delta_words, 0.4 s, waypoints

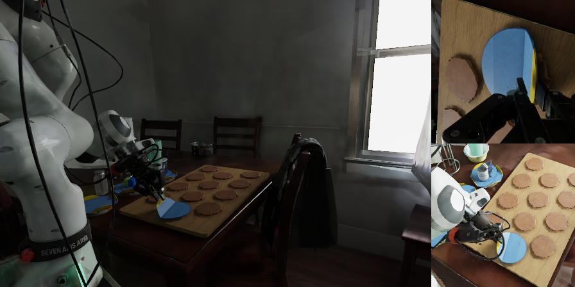R -207 371 852, 52 84 -16, -81 55 21, 18. Camera 437, -1 21 98, 100 4 0

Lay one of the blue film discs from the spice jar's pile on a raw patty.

R down 1 away 5 tipaway 1 close 1
